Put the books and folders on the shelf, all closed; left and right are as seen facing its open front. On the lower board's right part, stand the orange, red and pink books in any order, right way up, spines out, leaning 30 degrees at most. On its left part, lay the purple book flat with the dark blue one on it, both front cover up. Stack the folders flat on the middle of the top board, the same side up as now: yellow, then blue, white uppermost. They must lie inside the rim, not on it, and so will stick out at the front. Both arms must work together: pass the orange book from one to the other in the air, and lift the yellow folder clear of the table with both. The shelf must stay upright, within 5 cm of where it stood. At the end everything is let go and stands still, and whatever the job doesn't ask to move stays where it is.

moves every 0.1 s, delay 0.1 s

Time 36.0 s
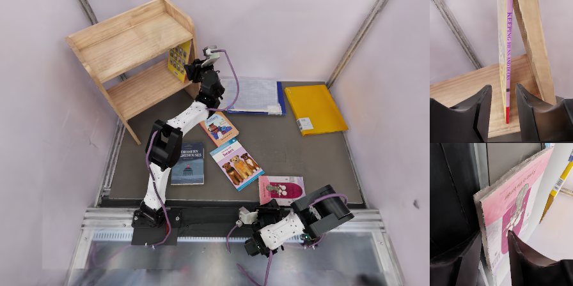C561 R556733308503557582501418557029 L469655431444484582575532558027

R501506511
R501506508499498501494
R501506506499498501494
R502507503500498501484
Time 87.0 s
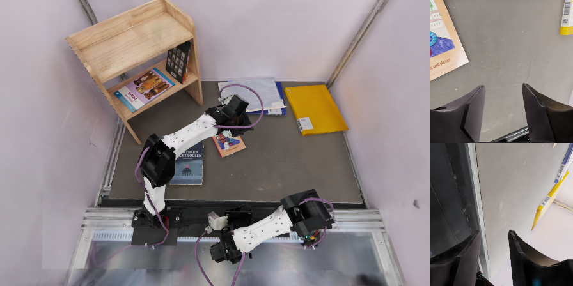C561 R527720300502562578499422562031 L530696378546574548580442513042

L512417532516509456500
L509422524517509462500
L507428517518509467500
L505441508516508475500
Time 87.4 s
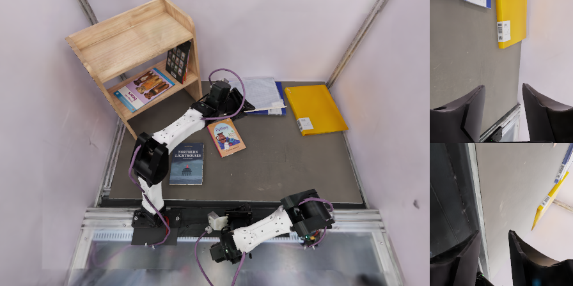C561 R527720300502562578499422562031 L532681390569551552556417507042

L502452503514507481500
L501465498510505487500
L500476495508503492500
L499484494506502495500
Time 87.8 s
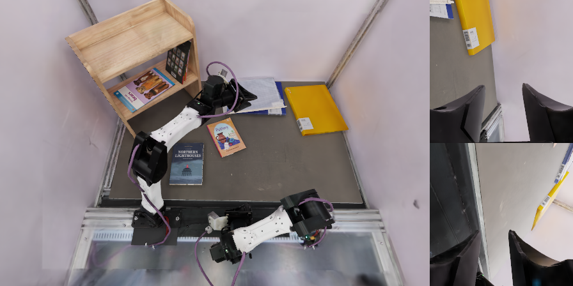C561 R527720300502562578499422562031 L534668394580530552538408495042

L498488494505501496500
L497490494504501497500
L496491495504500497500
L497490495503500498500
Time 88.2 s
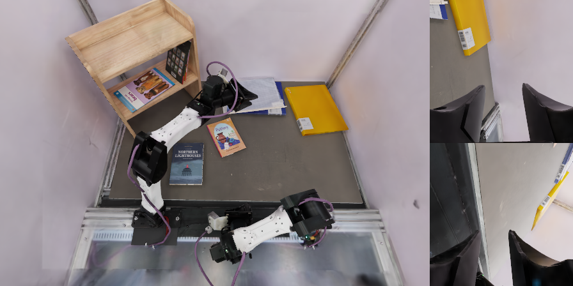C561 R527720300502562578499422562031 L534668394581528552536407494042

L497487497504500498500
L498488499503500498500
L499495500
L500503501
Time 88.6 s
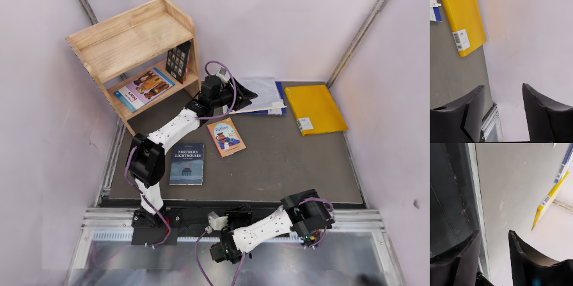C561 R527720300502562578499422562031 L533664393582523553533406490042

L500507501
L500508501
L500507501
L500506501
